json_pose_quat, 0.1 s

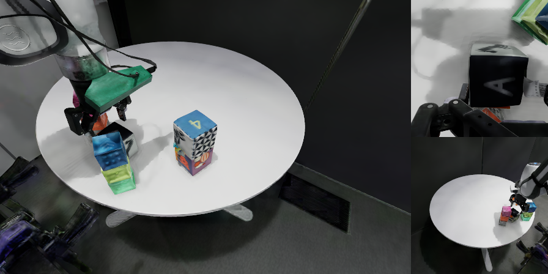R 454 -54 105, -1 1 -100, -100 5 1, 84. Camera 247 -426 493, 61 29 -74, 50 -87 7
{"arm": {"position": [0.454, -0.054, 0.105], "rotation": [0.000, -0.690, 0.724, 0.009], "gripper": 0.084}}

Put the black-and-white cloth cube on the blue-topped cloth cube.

{"arm": {"position": [0.461, -0.057, 0.086], "rotation": [-0.001, -0.694, 0.720, 0.001]}}
